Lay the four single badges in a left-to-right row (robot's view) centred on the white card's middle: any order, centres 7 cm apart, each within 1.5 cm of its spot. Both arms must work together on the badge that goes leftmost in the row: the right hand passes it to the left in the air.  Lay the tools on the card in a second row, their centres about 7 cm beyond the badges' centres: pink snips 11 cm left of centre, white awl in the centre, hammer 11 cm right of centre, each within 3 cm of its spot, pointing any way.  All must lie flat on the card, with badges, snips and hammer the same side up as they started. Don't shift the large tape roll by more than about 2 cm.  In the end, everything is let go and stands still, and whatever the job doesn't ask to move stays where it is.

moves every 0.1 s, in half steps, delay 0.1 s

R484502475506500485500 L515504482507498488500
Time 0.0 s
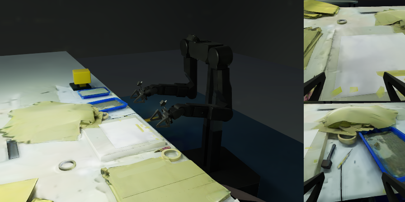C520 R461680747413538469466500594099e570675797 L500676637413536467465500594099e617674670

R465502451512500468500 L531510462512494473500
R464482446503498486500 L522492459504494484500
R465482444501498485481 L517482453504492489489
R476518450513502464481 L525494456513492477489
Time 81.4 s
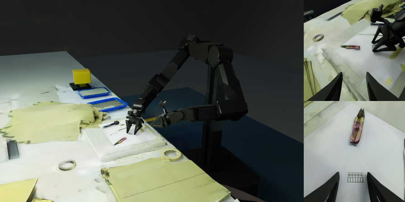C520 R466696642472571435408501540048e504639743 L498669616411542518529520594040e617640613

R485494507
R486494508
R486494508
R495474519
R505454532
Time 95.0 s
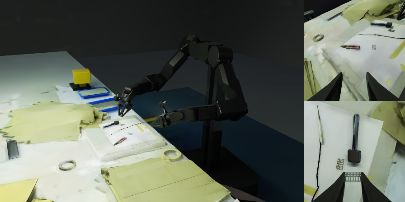C520 R447685684464585462429501570026e501646770 L498669616411542518529520594040e617640613

R527490433499486504500
R521480444496488505500
R516478444496488505500
R516486444496488505500
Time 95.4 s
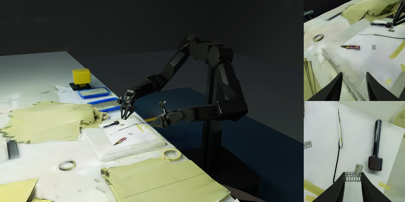C520 R453686674467585458423501564026e502646764 L498669616411542518529520594040e617640613

R526488431496486505500
R530484432496486505500
R518484445498488506500
R499500468499494504500
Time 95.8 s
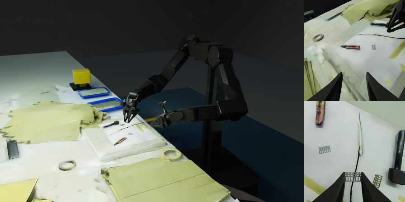C520 R459687662470584455418501557026e503644757 L498669616411542518529520594040e617640613

R487512482
R488518493
R491514495
R493504489
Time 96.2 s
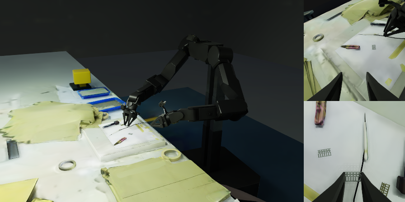C520 R458692660470584455417501556026e503643753 L498669616411542518529520594040e617640613

R496500488
R495494490
R495494492e490486498
R495496492e490486498
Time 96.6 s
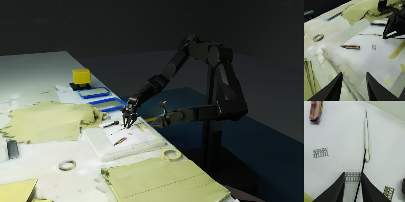C520 R458695659471584455417501556026e503643752 L498669616411542518529520594040e617640613

R491494497
R485492499
R488492498
R490492498
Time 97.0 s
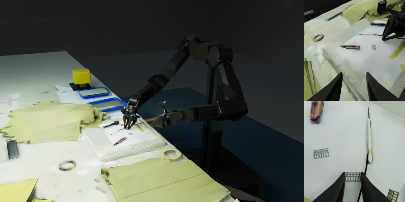C520 R458696659470584454417500555026e503642751 L498669616411542518529520594040e617640613

R494492498
R494492498
R494492498
R494492498
R494492498
R496492499
R496492499
R496492499
R496492499
R496494499
R499496497
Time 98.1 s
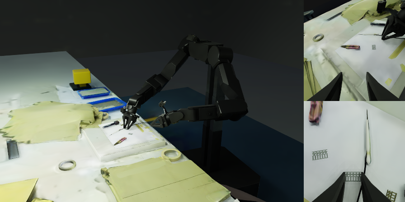C520 R458696659470584454417500555026e503642751 L498669616411542518529520594040e617640613

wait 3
R500500500
R503502499
R503502499500500500519
R502502501500500500519
R502502501500500500512
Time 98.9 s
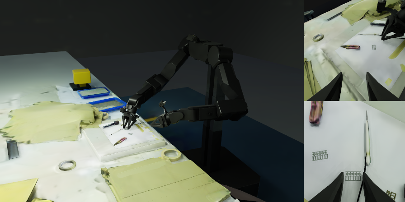C520 R457696658469583454417500555037e502642751 L498669616411542518529520594040e617640613

hold
R503502499
hold
R509480510
R516458521
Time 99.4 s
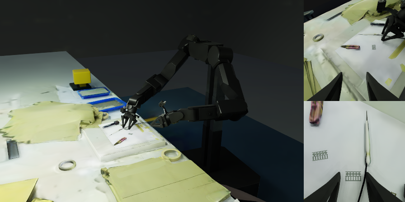C520 R458695659469584454417500556043e502642752 L498669616411542518529520594040e617640613

R509440533
R501446549497502501500
R481464561497508501500
R470476564496510500500
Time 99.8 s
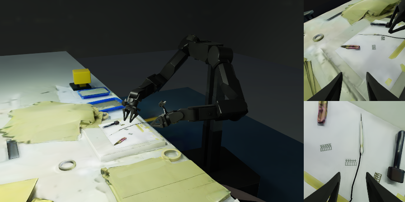C520 R459685665469584455417499556043e501643760 L498669616411542518529520594040e617640613

R468488563498510499500
R465494566498512499500
R463498565498512499500
R461500571499512497500
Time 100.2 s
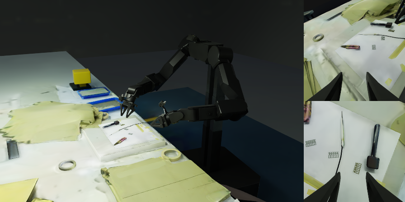C520 R452682677465583456421499561043e500644769 L498669616411542518529520594040e617640613

R472502552499508497500
R472500552498510499492
R471498555498510499492
R461500571499512497500
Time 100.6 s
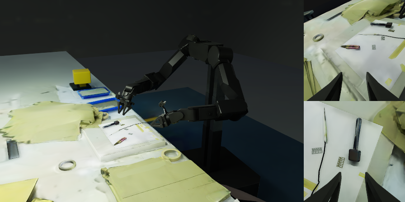C520 R447682686462583458425499566038e499644776 L498669616411542518529520594040e617640613

R468502557501510498500
R472500553500510500491
R471500555498512499491
R460500573498514499500
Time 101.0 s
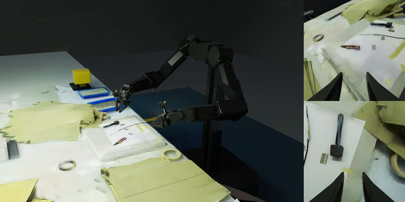C520 R441682696460583461429499570028e498643783 L498669616411542518529520594040e617640613

R470502559499512497500
R471502555499510497491
R470502557499510497491
R459504576500516500500
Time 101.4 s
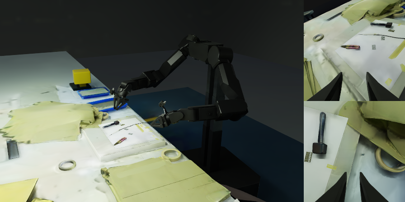C520 R435681706458583463433500574019e498643789 L498669616411542518529520594040e617640613

R466504562500512500500
R473508556501510498493
R468508563499512497493
R457506582501516496500
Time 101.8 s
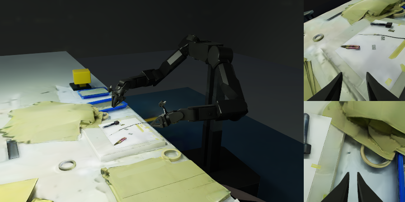C520 R429681715455582465438499578011e498641794 L498669616411542518529520594040e617640613

R465510570503514497500
R467506560501512498500e508502520
R465502560499512497500e506500519
R456506578499516497500
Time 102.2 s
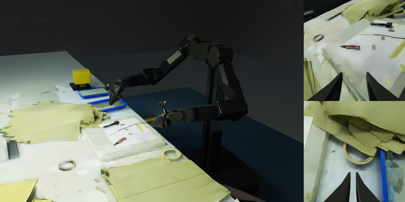C520 R423681725453582468443500582009e499640798 L498669616411542518529520594040e617640613

R470510564501510498500
R467506567501512498500
R463506565501512498500
R457506576501512498500
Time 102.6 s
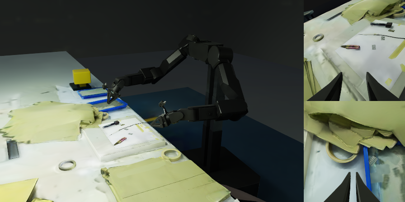C520 R418683735452583471447500585009e499639802 L498669616411542518529520594040e617640613

R453510570500512500500
R456516556500512500500
R472520536499508497500
R483522517499506497500
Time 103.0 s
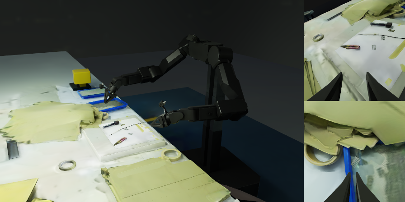C520 R411685745451583474452499587009e497637804 L498669616411542518529520594040e617640613

R486520503
R489518494
R493516485
R494516487
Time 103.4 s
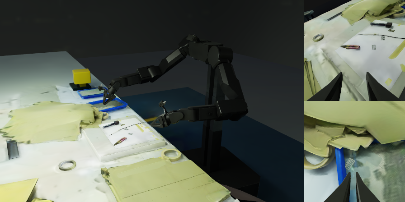C520 R408689747450583474454500589009e497636802 L498669616411542518529520594040e617640613

R496512494
R496512494
R496514492
R496516488
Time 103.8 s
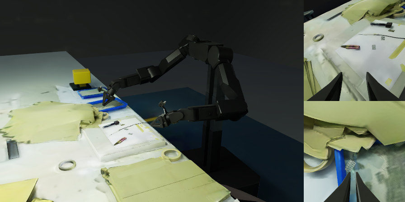C520 R407691746450583474454500589009e496636800 L498669616411542518529520594040e617640613

R500510489
R500506494
R500502496
R500502496
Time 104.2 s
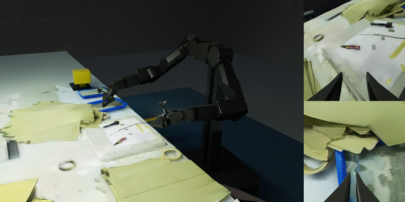C520 R407692745450583474454500589009e496636799 L498669616411542518529520594040e617640613

R500502496
R500502496
R500500496
hold
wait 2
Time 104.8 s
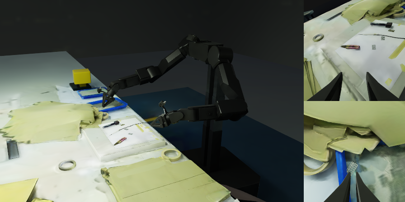C520 R407692745451583474454500589009e495636798 L498669616411542518529520594040e617640613

hold
R493512497
R482522496
R485528499
R492526505
R497524509
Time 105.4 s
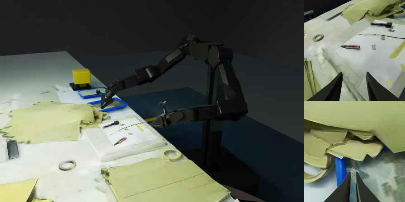C520 R404695743450582473453500588009e493634794 L498669616411542518529520594040e617640613

R497520507
R497514503
R497510501
R499510502
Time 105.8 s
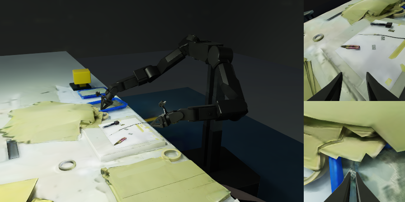C520 R404699744451583474454500589009e492634792 L498669616411542518529520594040e617640613

R499510502
R501508503
R504510501
R502510507
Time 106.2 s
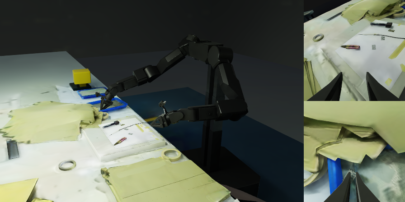C520 R403699744450583474454500589009e492633791 L498669616411542518529520594040e617640613

R501510509
R499510519
R499510525
R496510535
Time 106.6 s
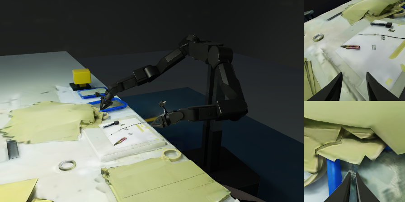C520 R403699744450582473453500588009e492633791 L498669616411542518529520594040e617640613

R494510540
R490510550
R491510554503504497500
R490510560505506498500
